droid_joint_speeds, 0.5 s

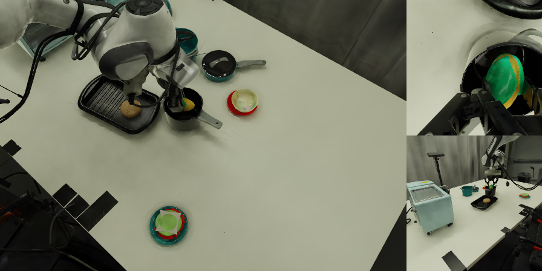R joints -20 44 -13 -93 8 142 28, 609 -378 95, 5 -11 -99, 88 47 -1, 42. Camera 207 -657 845, 40 21 -89, 44 -90 -1

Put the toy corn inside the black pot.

[-0.02, 0.08, 0.02, 0.03, 0.00, 0.04, 0.00, 0.98]
